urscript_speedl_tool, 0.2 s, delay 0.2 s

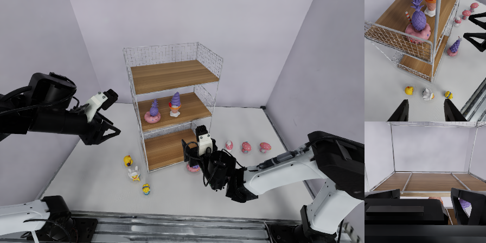R 52 457 416, -37 3 93, -93 2 -37, 75. L -204 350 360, 51 66 55, 70 4 -71, 41. Camera 672, 2 66 75, 100 -2 0

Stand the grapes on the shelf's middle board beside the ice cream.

speedl(in_tool([0.140, -0.032, -0.038, 0.02, 0.13, 0.00]), a=5) # right
rq_move(43) # right
speedl(in_tool([0.000, 0.000, 0.000, 0.00, 0.00, 0.00]), a=5) # left
rq_move(145) # left
